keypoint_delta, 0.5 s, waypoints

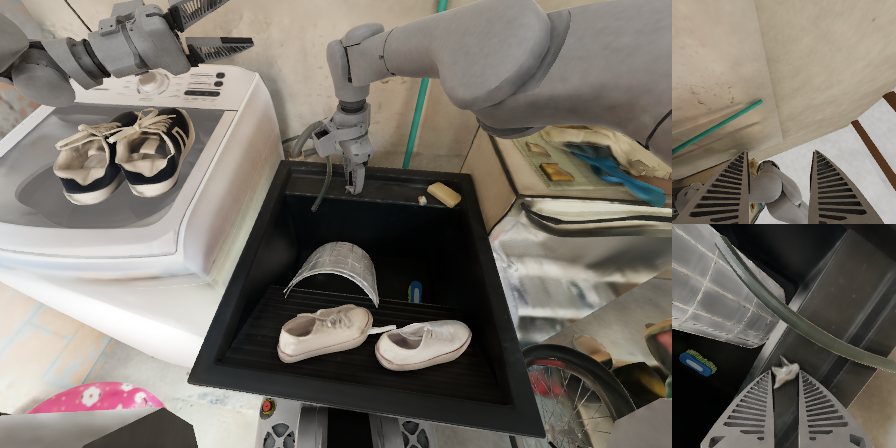R 48 529 581, 7 100 4, -42 -1 91, 32. L -179 143 605, 92 -12 37, 1 -94 -35, 80. Base. Head 0 51. Camera 546, 0 77 64, 100 1 0

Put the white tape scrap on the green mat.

R504500500497499502502500494 L500499500500497498500505501 B500500500 E500500
